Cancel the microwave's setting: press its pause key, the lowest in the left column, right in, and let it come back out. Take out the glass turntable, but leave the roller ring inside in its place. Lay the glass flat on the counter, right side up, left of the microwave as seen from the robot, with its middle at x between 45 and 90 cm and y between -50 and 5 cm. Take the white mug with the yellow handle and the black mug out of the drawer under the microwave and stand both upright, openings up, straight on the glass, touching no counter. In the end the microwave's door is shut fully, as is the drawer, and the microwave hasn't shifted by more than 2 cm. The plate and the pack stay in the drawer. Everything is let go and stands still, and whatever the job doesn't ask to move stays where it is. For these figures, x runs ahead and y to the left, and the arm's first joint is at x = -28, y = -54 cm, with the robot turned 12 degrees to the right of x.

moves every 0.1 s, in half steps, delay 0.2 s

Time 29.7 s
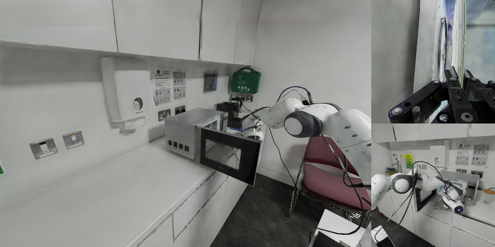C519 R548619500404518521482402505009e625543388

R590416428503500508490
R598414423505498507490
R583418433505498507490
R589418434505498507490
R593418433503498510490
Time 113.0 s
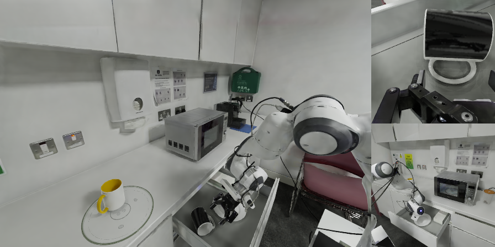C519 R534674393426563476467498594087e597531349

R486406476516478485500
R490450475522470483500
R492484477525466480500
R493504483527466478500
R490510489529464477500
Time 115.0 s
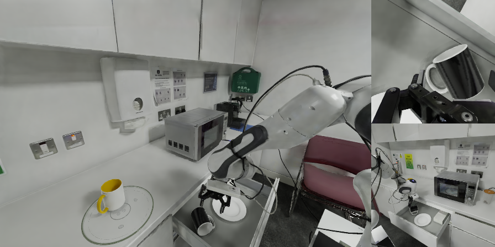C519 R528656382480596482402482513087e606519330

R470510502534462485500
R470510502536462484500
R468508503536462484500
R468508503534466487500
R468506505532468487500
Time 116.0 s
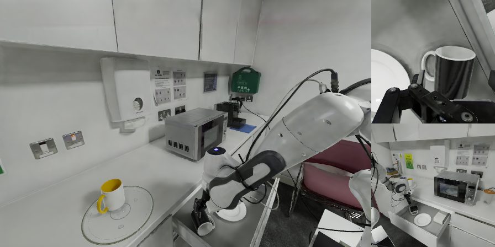C519 R525657379497600507405500468087e602521320

R477500509508502501500
R481502507506502501500
R484504502
R492504501
hold
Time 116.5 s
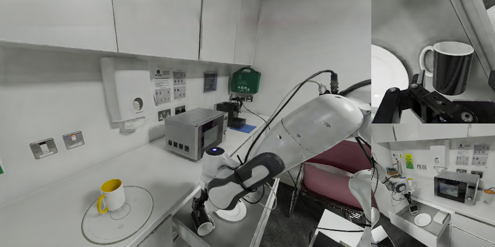C519 R523657380497599509405500468087e601522319

hold
hold
hold
R502498498
R501498496
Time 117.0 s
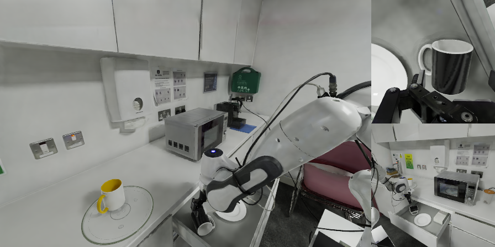C519 R523657381497599511405501469087e600523319

R501498496
R501498496
R501498496
R501498496
R501498496
R501498496
R501498496
R501498496
hold
R504502497
R504502497
R504502497
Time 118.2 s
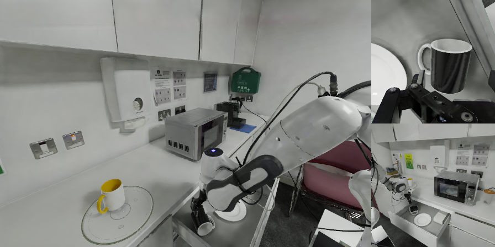C519 R522657381497599510405500469087e600523319

hold
hold
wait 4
R496530503500502498500
R493560505
R493558507
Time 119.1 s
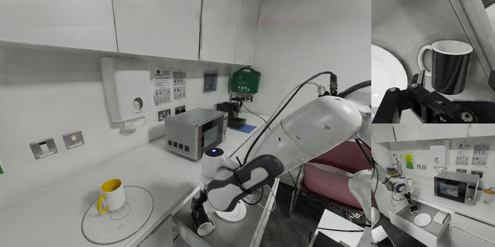C519 R523657380497600509405500469087e600523319

R490570518
R485576522506502499500
R483560521
R483562523506500499500
R481558523506500499500
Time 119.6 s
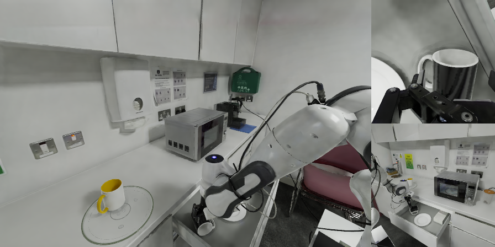C519 R524667379497600507404499471087e596527320

R481556521
R483546521
R483542521506498499500
R485538518506498499500
R485536518
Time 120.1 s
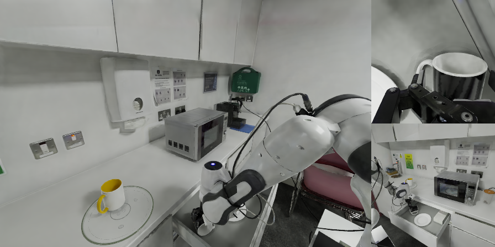C519 R523674380497600507404499471087e591531321

R485536518
R485538518
R487538518
R487538518
R489532518
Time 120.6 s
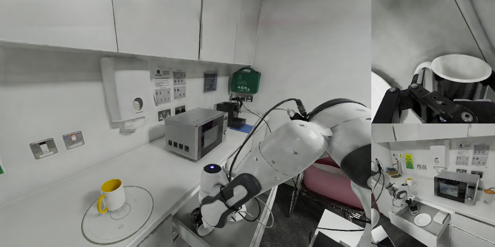C519 R523678381497600507404499471087e589534322

R489526518
R489520518
R488518516
R490516516
R492516513
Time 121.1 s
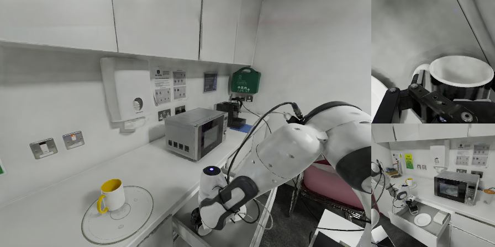C519 R522680381497600507404500471087e587536322

R493512509
R495508505
R496502503
hold
R502494498
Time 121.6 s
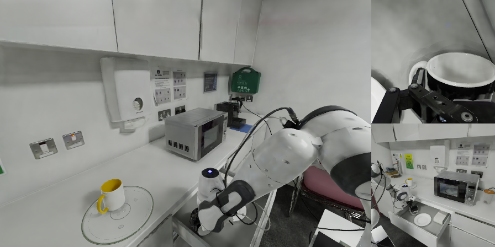C519 R521682383498600510405501470087e586538322

R502494498
R504494497
R504494497
R504494497
R504494497
R504494497
R504494497
R504496497
R506498497
R506498497
R506500497
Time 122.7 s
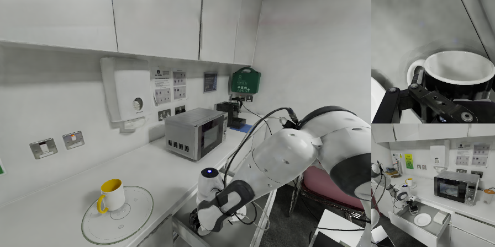C519 R521682383497599510405500470087e586538322

R506500497
R504500497
hold
hold
hold
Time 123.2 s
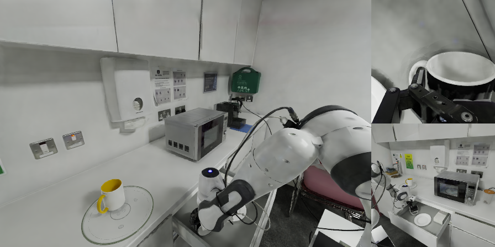C519 R521682383497600509404500470087e586538322

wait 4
R500500502500500500460
R500500500500500500460
R500500500500500500460
R500500500500500500460
R500500500500500500460
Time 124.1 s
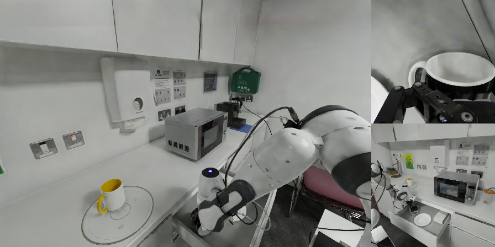C519 R521682383497600509405500470080e586538322

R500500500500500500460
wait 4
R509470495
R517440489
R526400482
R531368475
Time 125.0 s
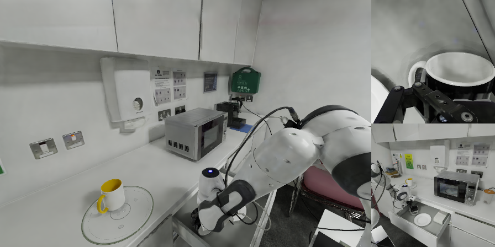C519 R522680383498599510405501470080e589535321

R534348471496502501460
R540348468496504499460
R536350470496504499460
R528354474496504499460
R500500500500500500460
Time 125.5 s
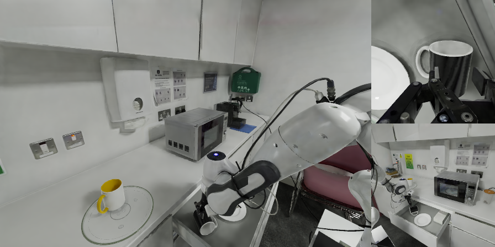C519 R526655381497599511405500469042e600523317

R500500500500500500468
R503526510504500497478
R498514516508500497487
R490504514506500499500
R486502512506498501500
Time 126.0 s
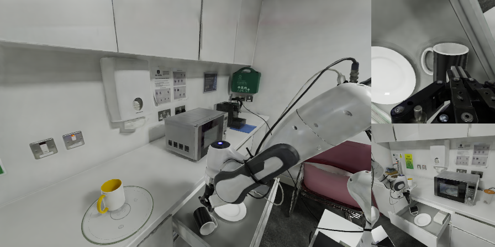C519 R528650379497600508405500469000e608517318

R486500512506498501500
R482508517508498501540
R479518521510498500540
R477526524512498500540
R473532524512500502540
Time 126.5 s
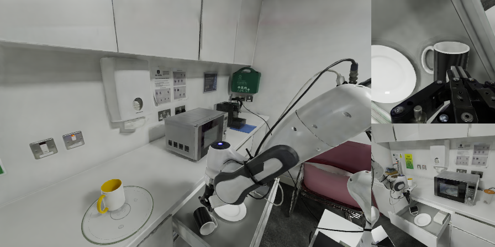C519 R528650380496599510405500469012e607518317

R472534526512500502540
R472534528510500502540
R472538528510500502540
R472542528508500501538
R476556528506500501529
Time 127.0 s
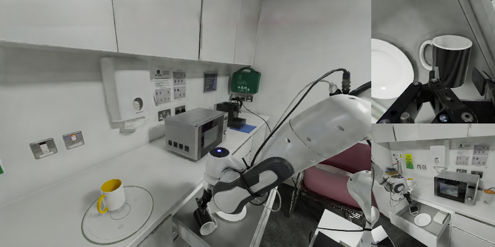C519 R525655383496598517405501469058e602522315

R478568528504500501520
R480578527502500502511
R480582529
R480578527
R480570525
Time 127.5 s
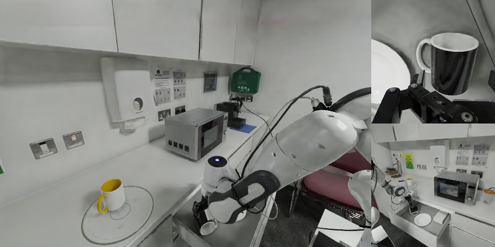C519 R524666385495598519405501469087e594529315

R479560521
R480540515
R480534513
R479528511
R481528511
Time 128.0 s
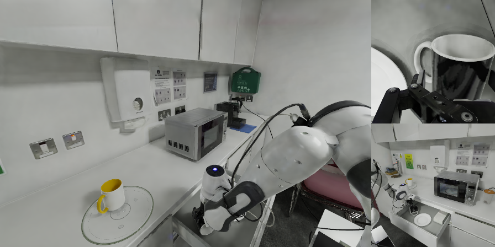C519 R524676388496598520405502469087e588536317

R483528511
R483528511
R483528511
R485528510
R485522510
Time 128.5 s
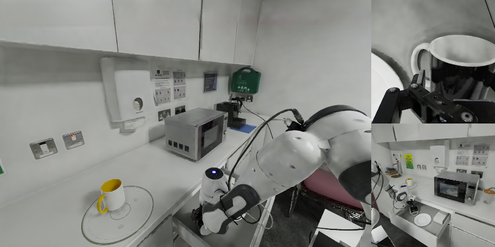C519 R523679389496598520405502469087e586538318

R485516508
R485512508
R487510506
R487508506
R487508506
